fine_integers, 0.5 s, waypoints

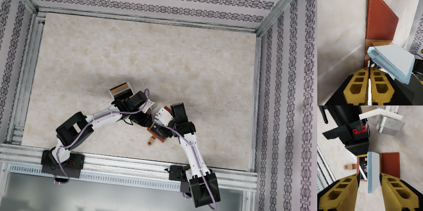R 212 -157 83, 11 44 -89, 84 -52 -15, 40. L 215 -92 16, -26 -65 -71, -28 -65 70, 0. Camera 55 -150 1451, 18 2 -98, 11 -99 0
21194,-15651,8305,-24359,-13043,-4429,3990,21483,-9231,1633,23207,-4716,-1781,0

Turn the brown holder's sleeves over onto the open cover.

22391,-16327,4971,-23638,-12075,-2744,5164,21222,-8723,1170,23528,-4612,-1949,0
